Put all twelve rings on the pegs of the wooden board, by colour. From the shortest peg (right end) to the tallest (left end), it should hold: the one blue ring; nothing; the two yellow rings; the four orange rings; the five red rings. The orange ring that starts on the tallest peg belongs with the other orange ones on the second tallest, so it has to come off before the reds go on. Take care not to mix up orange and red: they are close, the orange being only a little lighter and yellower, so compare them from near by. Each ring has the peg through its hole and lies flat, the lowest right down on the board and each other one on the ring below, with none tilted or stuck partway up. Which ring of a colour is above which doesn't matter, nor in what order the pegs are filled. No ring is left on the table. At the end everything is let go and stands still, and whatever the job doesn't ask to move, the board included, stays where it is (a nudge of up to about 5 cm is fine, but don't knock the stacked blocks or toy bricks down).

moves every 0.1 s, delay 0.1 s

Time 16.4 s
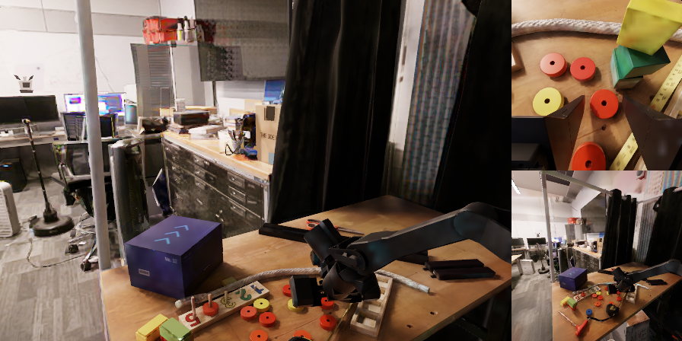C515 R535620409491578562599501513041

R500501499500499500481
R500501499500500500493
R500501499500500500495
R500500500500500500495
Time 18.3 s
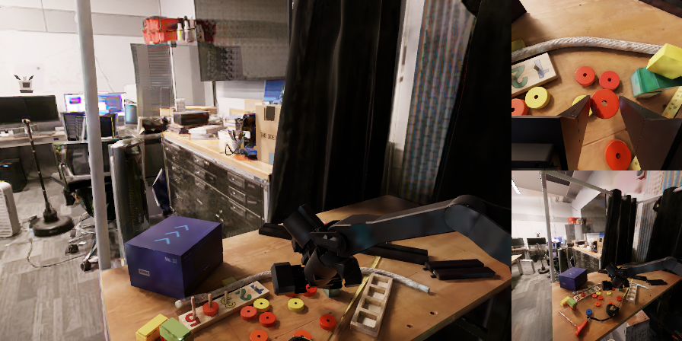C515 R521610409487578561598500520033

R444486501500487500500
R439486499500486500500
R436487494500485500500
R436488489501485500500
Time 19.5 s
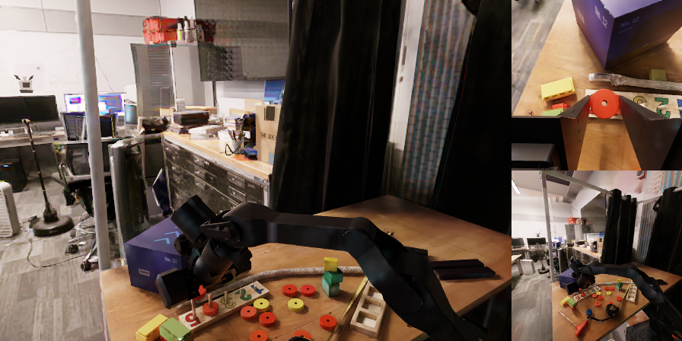C515 R462602394459578548576500565033

hold
hold
hold
hold
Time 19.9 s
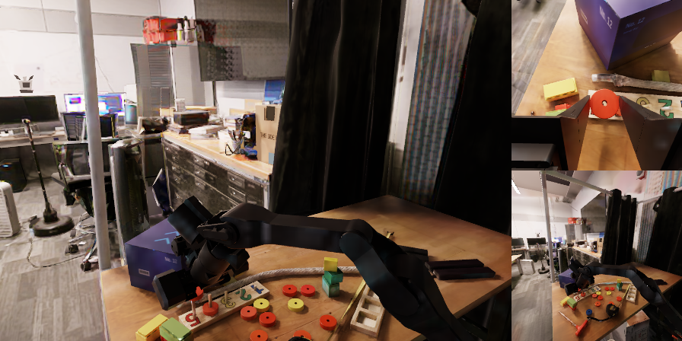C515 R462602394459578548576500565033

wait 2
R498500501
R497502502
R497503502
R497503502
R498503501
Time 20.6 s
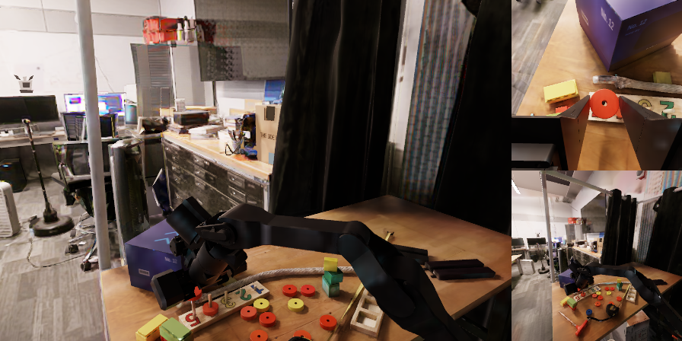C515 R461603394459578548576500565033

R499504500
R500505499
R500505500
R500504500
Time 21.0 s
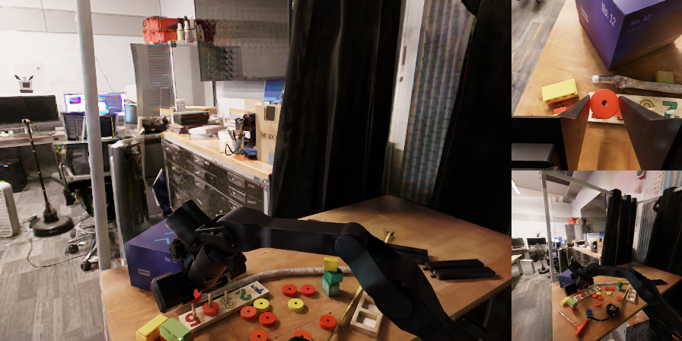C515 R461604394459578548576500565033

R500504500
R500503499
hold
hold
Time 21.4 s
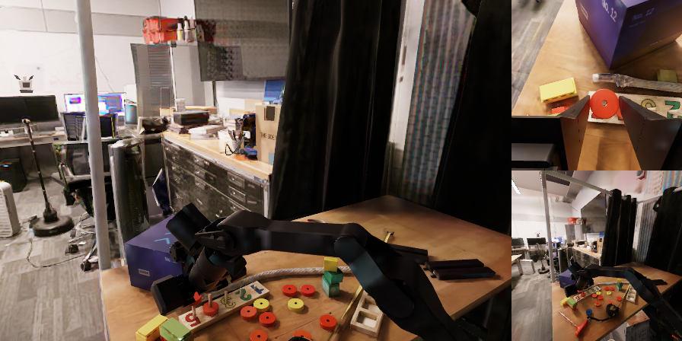C515 R461606394459578548576500565033

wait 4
R500506501
R500511501
R500512500
R500508500
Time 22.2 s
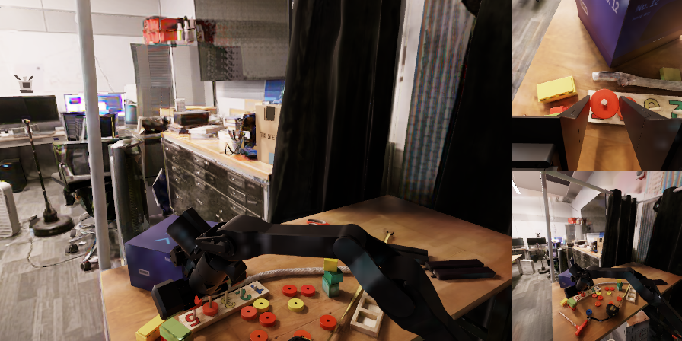C515 R461609394459578548576500565033

R500506500
R500508500
R499508500
R499507500
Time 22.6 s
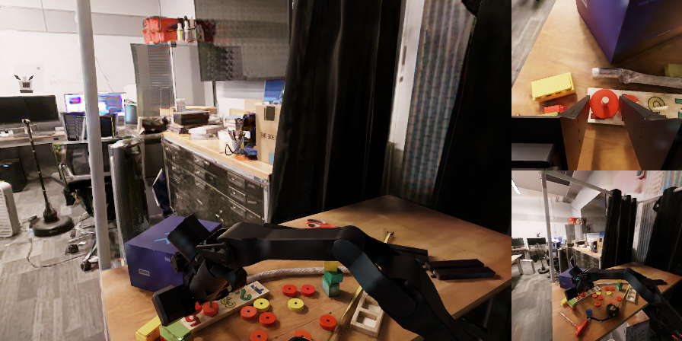C515 R461612394459578548576500565033

R500507500
R501507500
R500505500
R500502500500500500514
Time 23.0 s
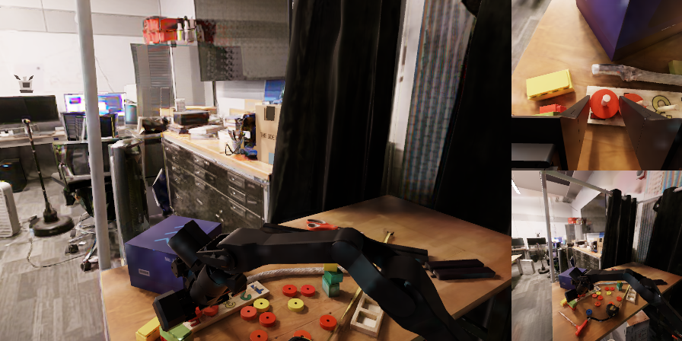C515 R461614394459578548576500565033

R500500500500500500514
R500500500500500500509
hold
hold
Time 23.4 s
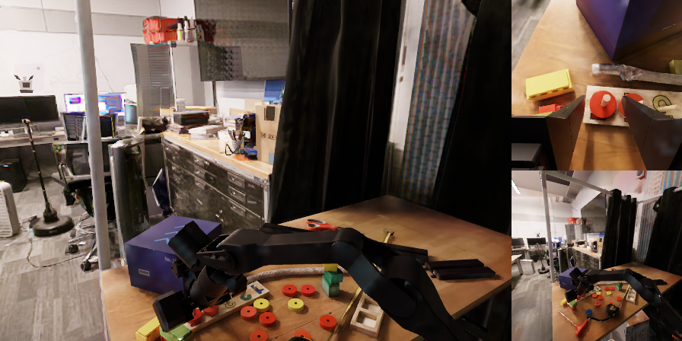C515 R461614394459578548576500565045

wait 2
R501496498
R503492496
R506491494
R507492491
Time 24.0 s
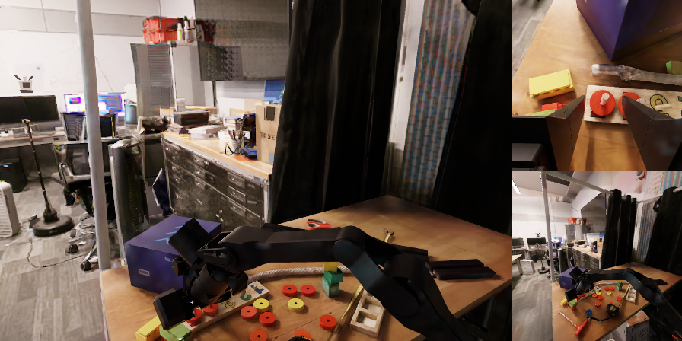C515 R462612393459578548576500565045

R505497495
R501498498
hold
hold
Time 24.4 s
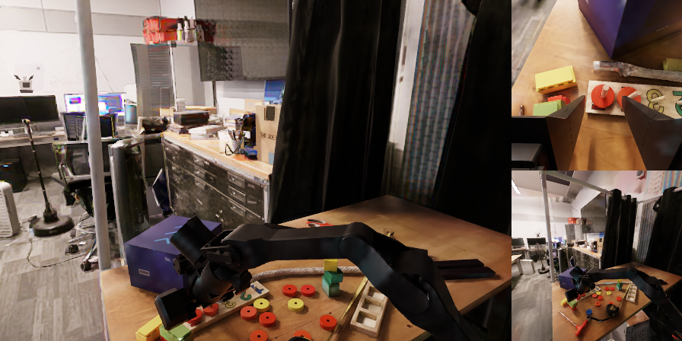C515 R463611392459578548576500565045

hold
R502501500
R507500499500499500500
R515500498500498500500
R521499496500497500500
R527501494500496500500
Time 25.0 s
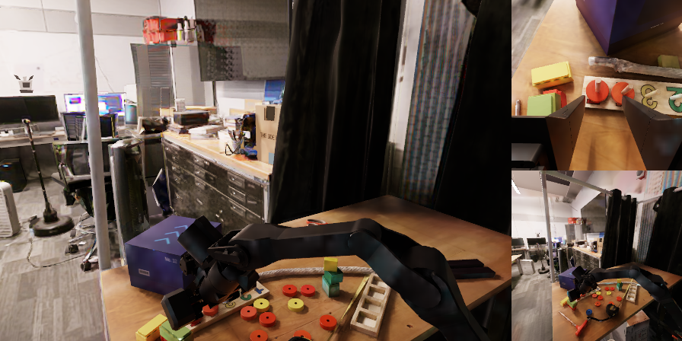C515 R468611391458578547575500566045

R532503491500496500500
R535505489501495500500
R537506488501495500500
R537508486501495500500
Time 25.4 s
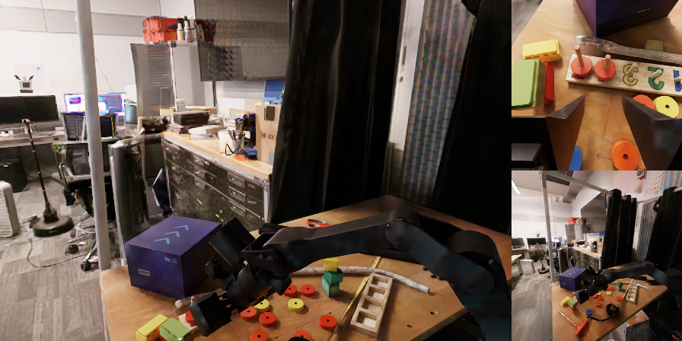C515 R482612387455577545570499571045

R535508486501496501500
R530509487501497501500
R523508489500497500500
R514504493
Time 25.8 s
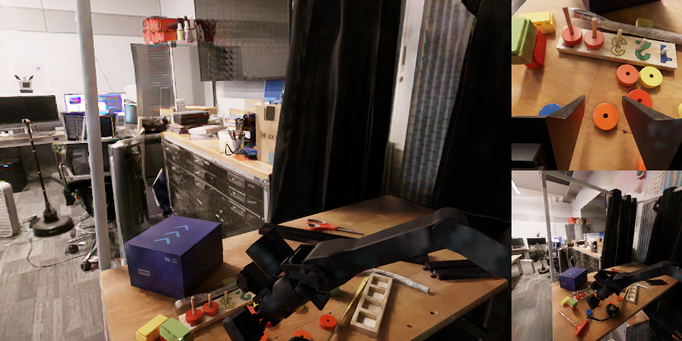C515 R495615382453577543567500574045

R505501497
hold
hold
hold
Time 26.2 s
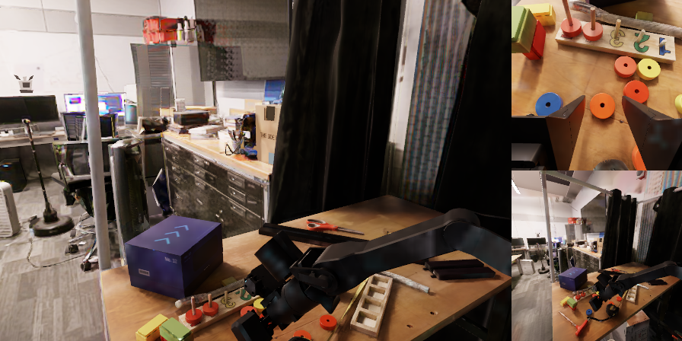C515 R496615382452577543566500575045

hold
R500505499
R501510499
R501511499
R500510500
R500507500
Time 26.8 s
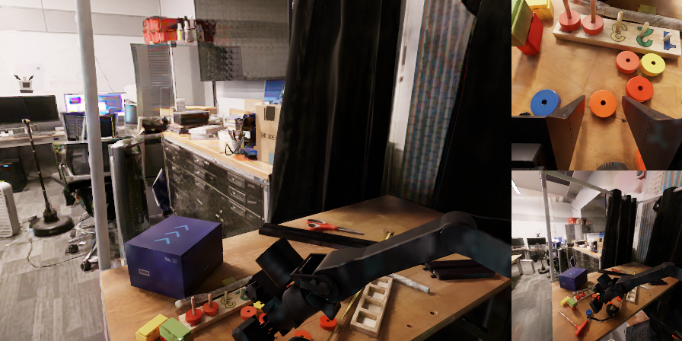C515 R496619382452577543566500575045

R500505500
R500503500500500500483
R500502500500500500483
R500500500500500500492
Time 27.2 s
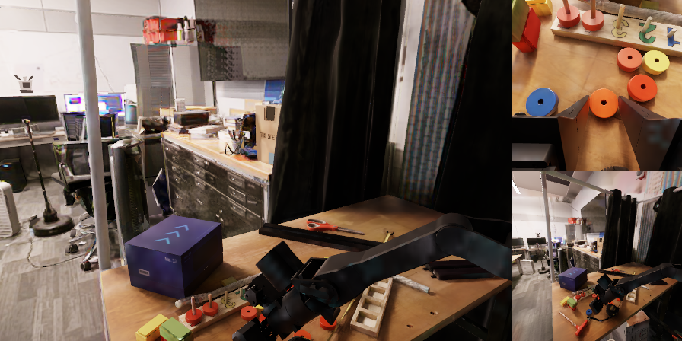C515 R496620382452576543566500575034

R500501500500500500494
R500501500500500500494
R500501500500500500495
R500496500500500500505
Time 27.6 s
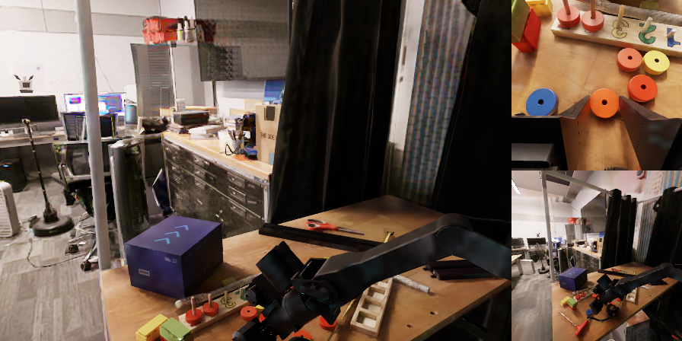C515 R496620382452576543566500575034

R501491500
R490481507
R480472514
R485481510
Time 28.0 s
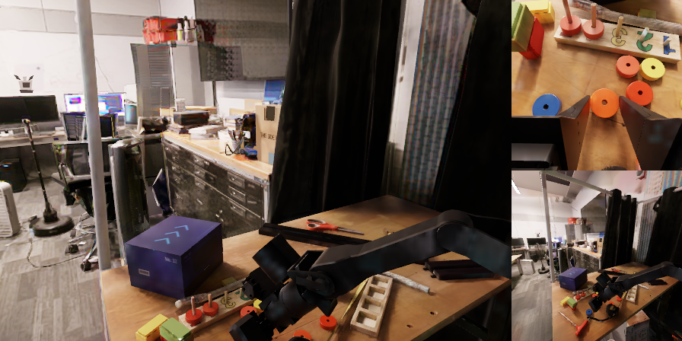C515 R492613384452576543566500575034

R496495503
hold
hold
hold
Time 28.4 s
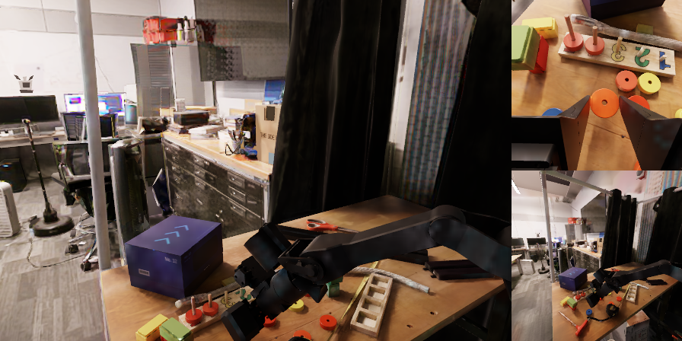C515 R491612385452577543566500575034

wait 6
R497498502
R490495507
R480490514500502500500
R474488519
R470486522500503501500
